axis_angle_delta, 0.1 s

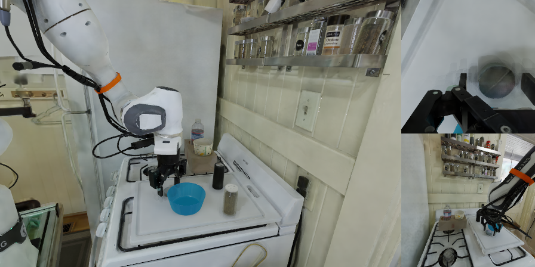R 446 30 83, 0 0 -100, 95 33 0, 68. Camera 245 -545 504, 45 83 -33, 88 -47 4

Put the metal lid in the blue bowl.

position: 0.5 -0.2 -1.1; rotation: 0.09 -0.92 -0.38 0.3; gripper: 6.8
